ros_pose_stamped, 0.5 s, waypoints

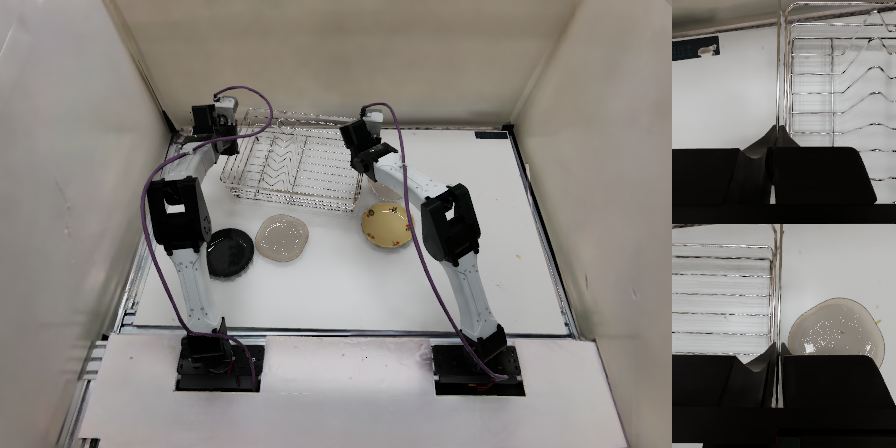R 549 -57 108, 79 -12 -60, -14 -99 1, 3. L 606 337 105, 79 -12 -60, -15 -99 -1, 2. Camera -172 21 943, 51 1 -86, 0 -100 -1
right_pose: {position: {x: 0.5490, y: -0.0571, z: 0.1084}, orientation: {x: 0.891, y: -0.062, z: 0.448, w: 0.036}}
right_gripper: {position: 0.0029}
left_pose: {position: {x: 0.6065, y: 0.3368, z: 0.1049}, orientation: {x: 0.893, y: -0.070, z: 0.443, w: 0.031}}
left_gripper: {position: 0.0025}

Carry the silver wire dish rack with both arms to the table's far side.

right_pose: {position: {x: 0.5476, y: -0.0573, z: 0.1164}, orientation: {x: 0.891, y: -0.064, z: 0.449, w: 0.036}}
right_gripper: {position: 0.0365}
left_pose: {position: {x: 0.6046, y: 0.3377, z: 0.1139}, orientation: {x: 0.895, y: -0.063, z: 0.440, w: 0.036}}
left_gripper: {position: 0.0425}
